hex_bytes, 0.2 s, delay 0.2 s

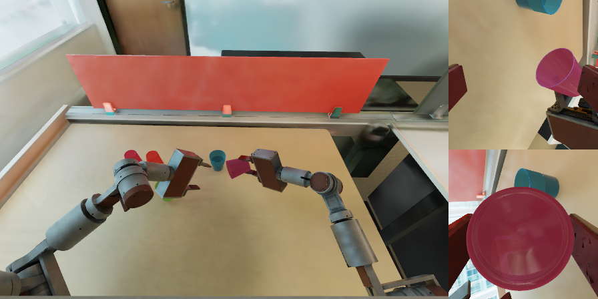R 83 654 529, -67 45 59, 37 89 -26, 61. L -81 634 458, 54 71 44, 46 -69 55, 84. Base. Camera 812, 0 73 68, 100 0 0

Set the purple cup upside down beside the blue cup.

8BB81B8D96AD8244D8C1C8C16BD7B18E590FAEA000800800800
